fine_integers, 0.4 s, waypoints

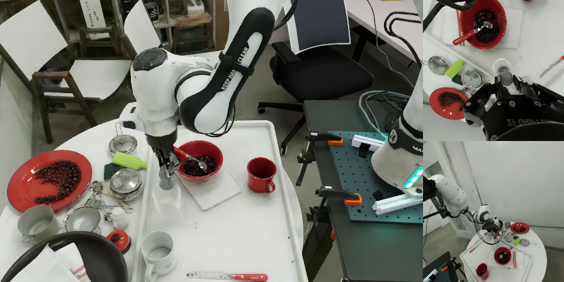R 607 12 193, 1 -2 -100, -62 79 -3, 33. Camera 461 573 875, 3 -70 -71, -100 -5 0
60694,1152,19270,-10234,29636,-436,3254

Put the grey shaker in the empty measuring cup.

61773,1462,18119,-9783,29932,20,0
